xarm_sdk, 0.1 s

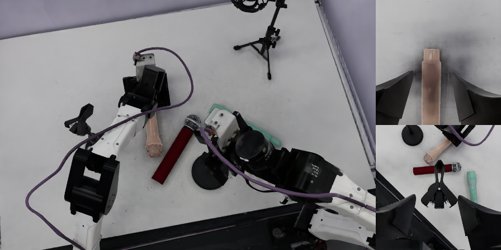R 210 -77 294, 59 53 -61, 67 -74 0, 78. L 478 58 25, 61 -4 -79, -6 -100 0, 69. Camera 13 27 1137, 30 -6 -95, -20 -98 0
right.set_servo_cartesian([209.5, -76.8, 294.3, 179.7, -52.2, 42.1])
right.set_gripper_position(720)
left.set_servo_cartesian([478.1, 58.3, 25.1, -179.8, -37.3, -3.7])
left.set_gripper_position(629)

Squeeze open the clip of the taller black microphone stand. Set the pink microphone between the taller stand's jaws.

right.set_servo_cartesian([215.0, -73.9, 301.3, 179.7, -53.6, 42.6])
right.set_gripper_position(648)
left.set_servo_cartesian([478.0, 61.3, 14.2, -180.1, -37.5, -3.1])
left.set_gripper_position(615)
